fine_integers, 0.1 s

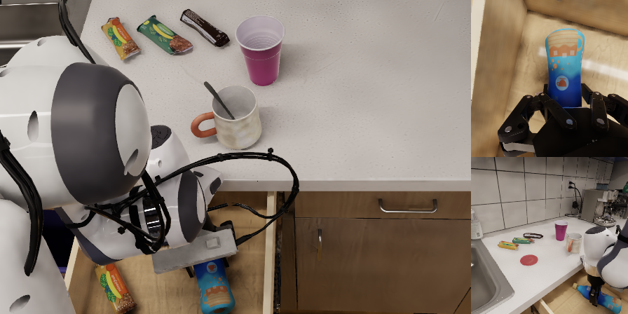R 410 -42 -133, -17 -12 -98, -24 97 -8, 64. Camera -9 -201 841, 56 10 -82, 2 -99 -10
41020,-4164,-13281,3483,-29331,1537,6437

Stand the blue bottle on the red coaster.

41504,-4295,-13460,3496,-29523,1563,2354
